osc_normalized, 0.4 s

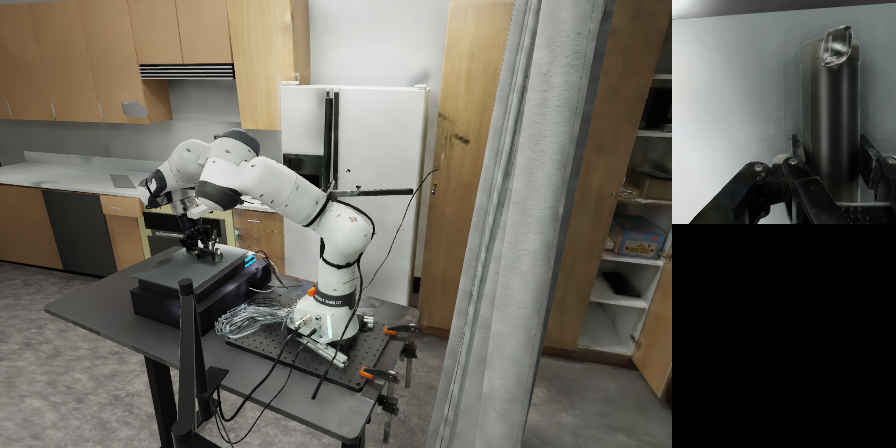R 569 -49 155, -30 -3 -95, -1 100 -3, 40. Camera -425 909 763, 40 -85 -35, -90 -43 0

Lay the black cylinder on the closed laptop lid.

[0.003, 0.004, -0.002, 0.009, 0.001, -0.004, -0.59]
